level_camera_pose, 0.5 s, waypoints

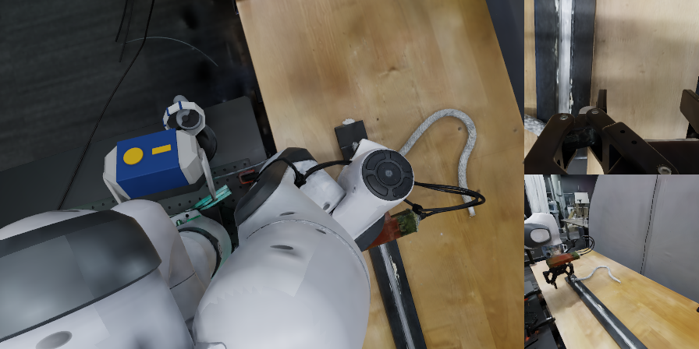R 158 807 -27, 2 99 -14, -94 -3 -34, 70. Camera 900, -2 100 4, 100 2 0
R539702243502599486406497466070

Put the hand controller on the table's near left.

R503691283508595471410495457070
